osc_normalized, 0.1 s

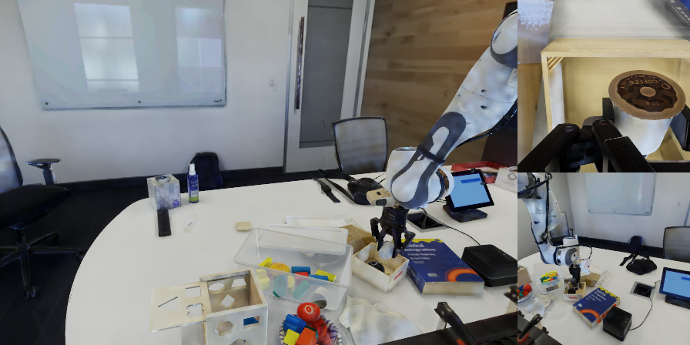R 537 -48 85, -1 0 -100, -91 -41 1, 46. Camera -152 610 667, 89 -28 -35, -29 -96 2

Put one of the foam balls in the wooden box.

[-0.003, 0.000, -0.040, 0.000, 0.000, 0.000, 0.88]
